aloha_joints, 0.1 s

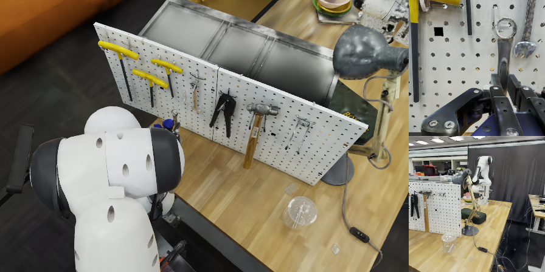R joints 48 41 9 -134 -143 92 -9, 453 421 156, 95 31 -1, 31 -95 0, 15. Camera 136 -16 1057, 35 33 -88, 70 -72 1
[0.840, 0.722, 0.157, -2.340, -2.503, 1.601, -0.155, 0.17]

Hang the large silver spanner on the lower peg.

[0.839, 0.737, 0.157, -2.315, -2.490, 1.605, -0.170, 0.00]
